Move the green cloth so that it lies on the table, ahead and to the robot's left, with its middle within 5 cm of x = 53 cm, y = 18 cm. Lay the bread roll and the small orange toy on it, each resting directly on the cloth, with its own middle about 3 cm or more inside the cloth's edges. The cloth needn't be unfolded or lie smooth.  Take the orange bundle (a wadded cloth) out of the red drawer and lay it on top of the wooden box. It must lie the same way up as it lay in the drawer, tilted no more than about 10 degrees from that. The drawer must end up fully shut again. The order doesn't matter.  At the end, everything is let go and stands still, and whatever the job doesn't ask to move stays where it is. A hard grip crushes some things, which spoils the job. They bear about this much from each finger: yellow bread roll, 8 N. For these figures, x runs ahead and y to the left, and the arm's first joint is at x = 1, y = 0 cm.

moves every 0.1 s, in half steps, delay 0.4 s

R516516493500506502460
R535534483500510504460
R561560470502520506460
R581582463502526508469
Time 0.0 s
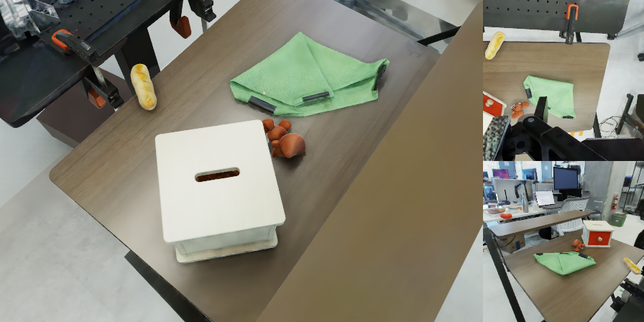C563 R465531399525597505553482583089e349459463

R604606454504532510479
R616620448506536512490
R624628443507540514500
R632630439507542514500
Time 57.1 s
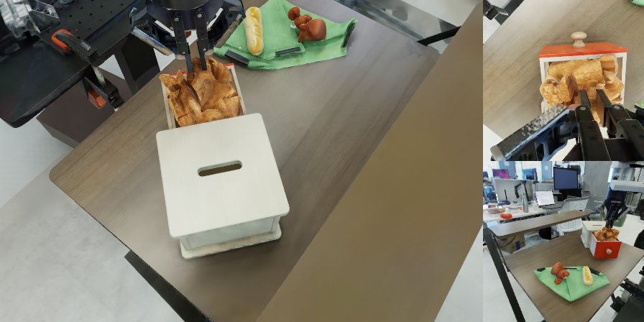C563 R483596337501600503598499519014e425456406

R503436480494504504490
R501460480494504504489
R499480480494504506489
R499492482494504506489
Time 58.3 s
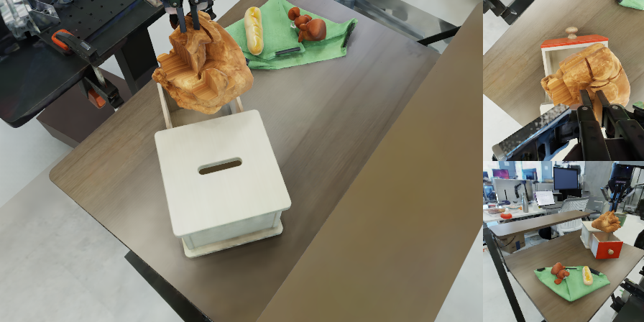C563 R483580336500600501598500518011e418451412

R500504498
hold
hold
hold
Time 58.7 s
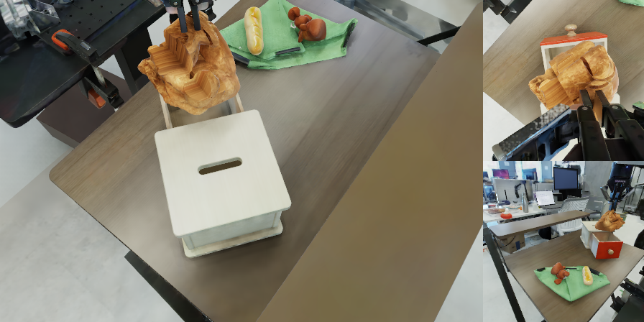C563 R483579335500600500598500517011e418451412

hold
hold
hold
hold
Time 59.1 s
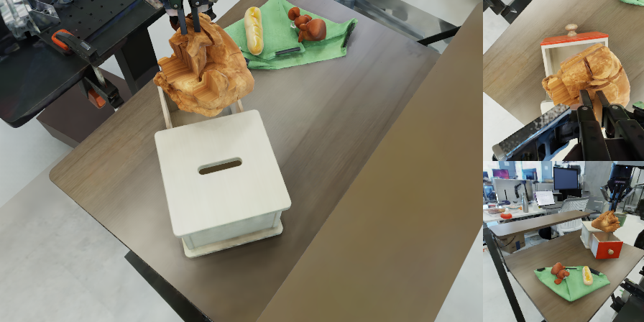C563 R484580335500600500598500517011e419451411

hold
hold
hold
hold
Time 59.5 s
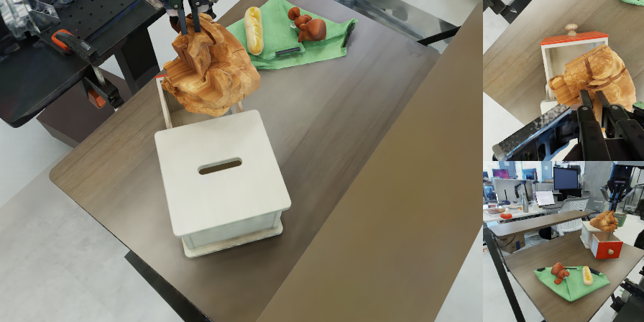C563 R484580335500600500598500517011e419451411

hold
hold
hold
hold
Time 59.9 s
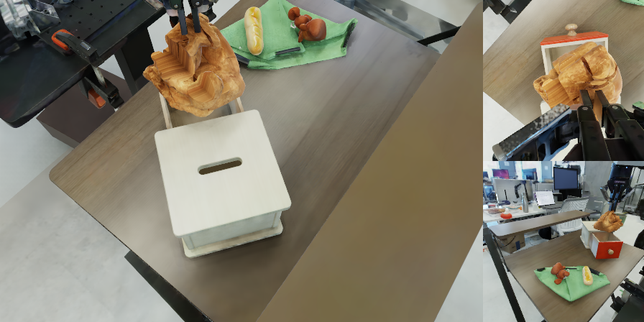C563 R484580335500600500598500517011e419451411

R507498480
R512496458
R519494427
R524496403
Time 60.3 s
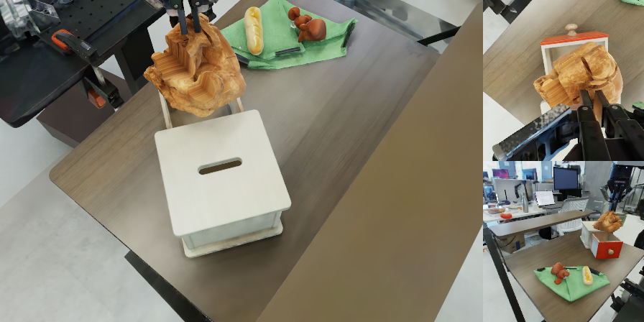C563 R484580335500600500598500517011e419451411

R528504387
R535512381
R536536393
R536558407
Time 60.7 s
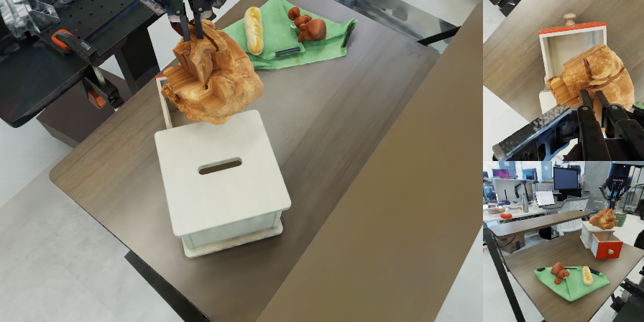C563 R485578327500600499599500517011e421453408

R530570435
R526574457
R521564475
R519550483
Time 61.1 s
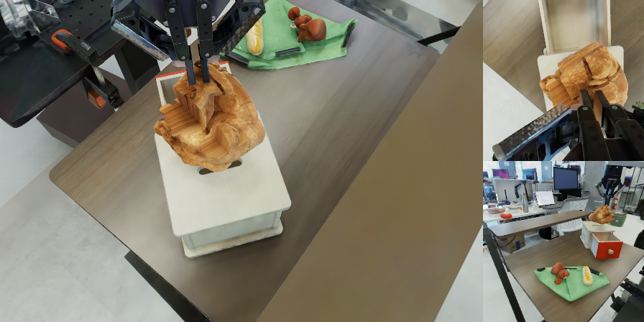C563 R488579312500600498599501516011e427460401

R518530489
R516514493
R512508494
R510508496
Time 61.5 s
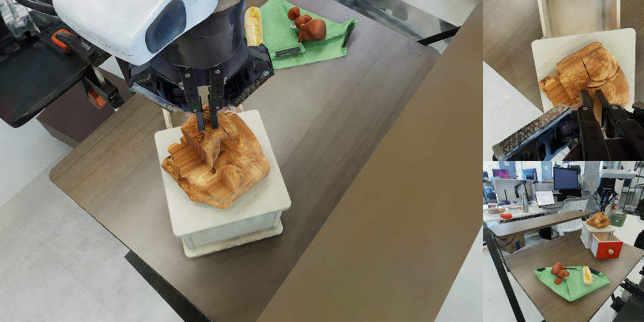C563 R489589307497600500599503517011e432466395

R510508498
R510508498
R508508498
R506506498
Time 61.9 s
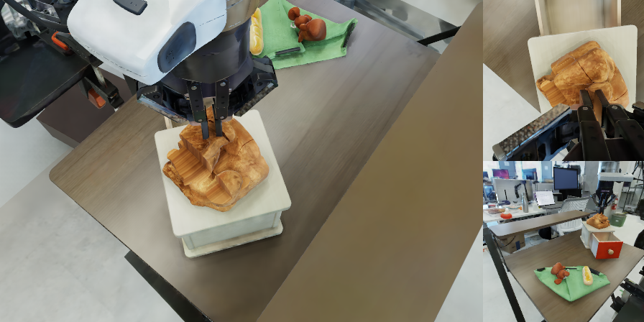C563 R490590306498600500599502517010e433468394

R504504498
hold
hold
hold
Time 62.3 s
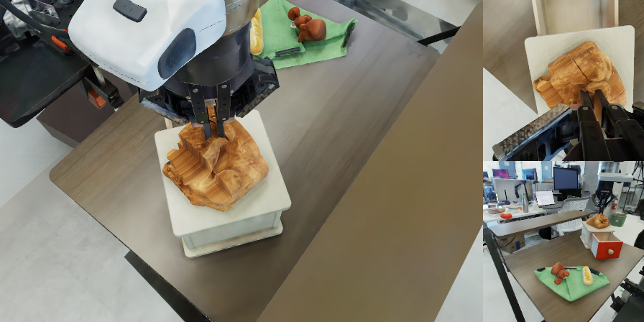C563 R491591306500600501598500517010e433468393

hold
hold
hold
hold
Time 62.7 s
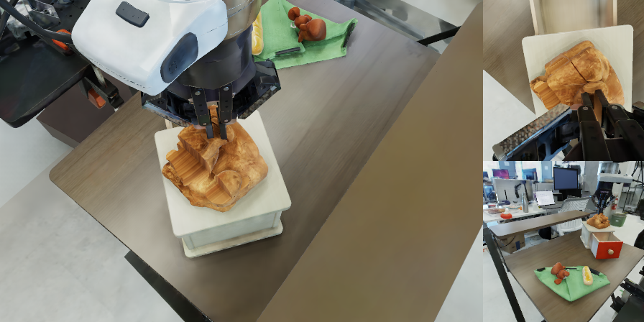C563 R491591306500600501598500518010e433469393

hold
R498500500500500502533
R498500500500500502533
R498500500500500502532
R498500500500500502522
R498500500500500502512
hold
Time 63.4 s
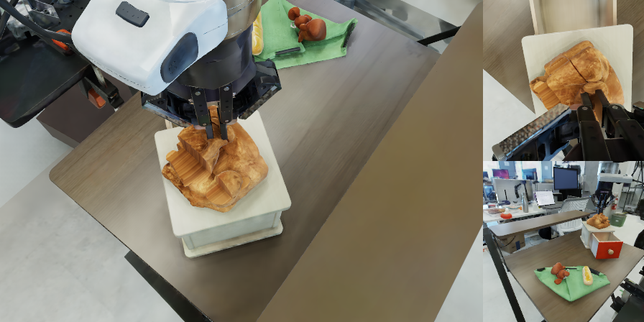C563 R491591306500600501598500518021e433469393

hold
hold
hold
hold
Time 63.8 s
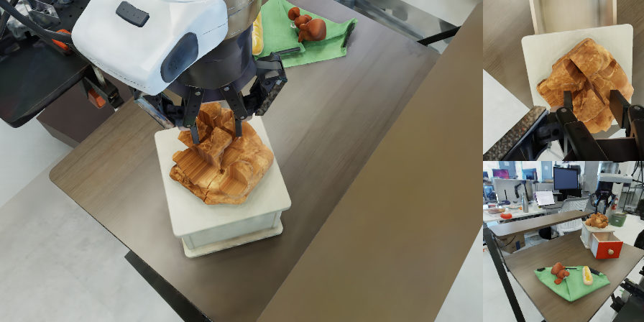C563 R491591306500600501598500518043e433469393

hold
hold
hold
R498476502
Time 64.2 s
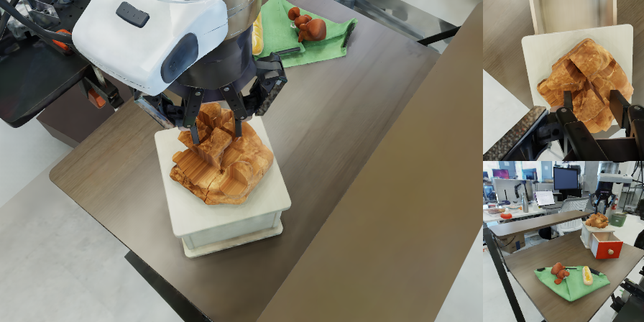C563 R491591306500600501598500518043e433469393

R498452502
R491432532498500500500
R482418563494500498500
R466436615490498498500
R450462660486498495500
R441488688480498493500
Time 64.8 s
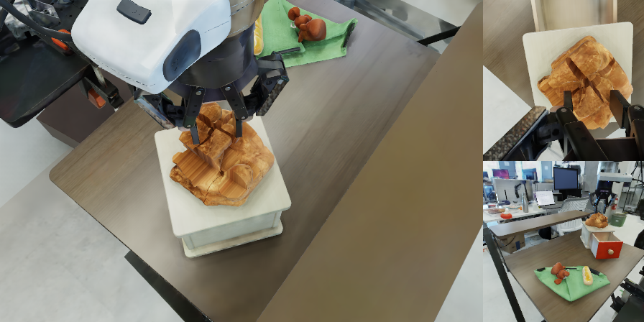C563 R492589305499600500598501519043e433467395

R434506704478496491500
R430518707478496489500
R430522705478496487500
R437554678481496485500
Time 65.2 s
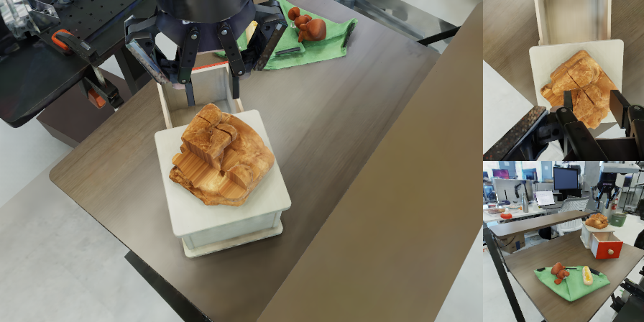C563 R489583318499600493598503521043e427459404

R448586652481494483500
R462618617483496483500
R475596579491498486500
R488608560492500488500
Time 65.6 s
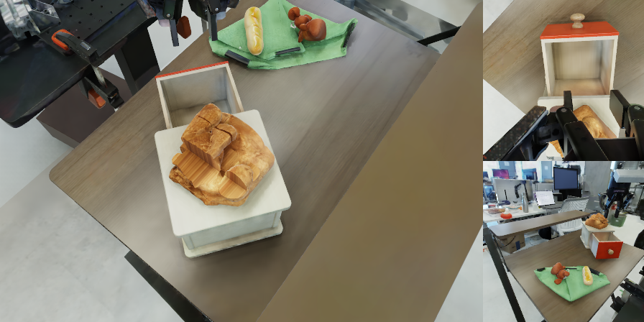C563 R482589343500598480597505524043e420451414

R501582538494500490500
R507600522496500494500
R514618509
R521612477
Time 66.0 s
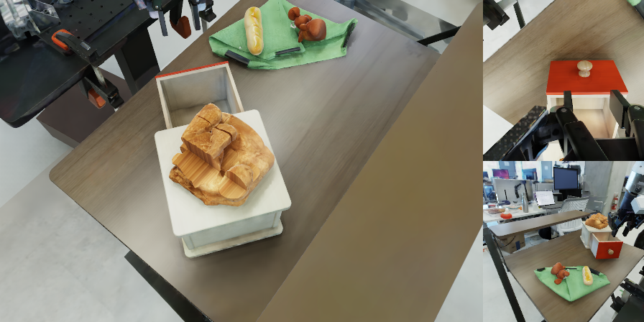C563 R476603355505596472596503527043e425452417

R524602451
R529568427496502494500
R537538417492502488500
R541518414491502486500
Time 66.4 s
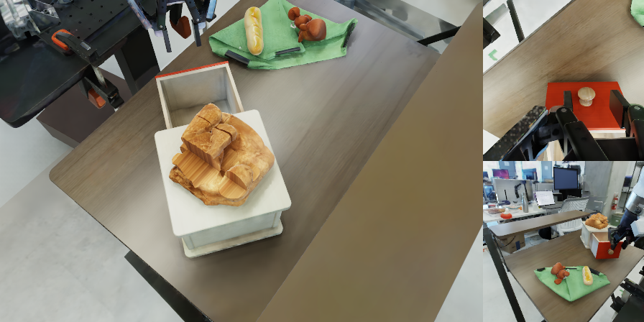C563 R476616357506595470596503527043e442462418

R541508412486502487500
R539506409486500487500
R538504407484498487500
R533506415486498489500
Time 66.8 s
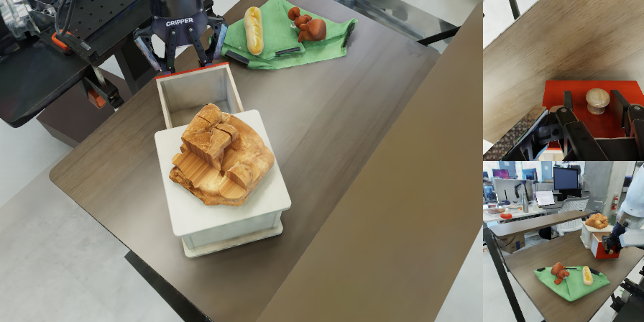C563 R479624345506593465596504527043e454475416

R529508421486498489500
R524508437490498492500
R522506451492498492500
R517506465496502492500
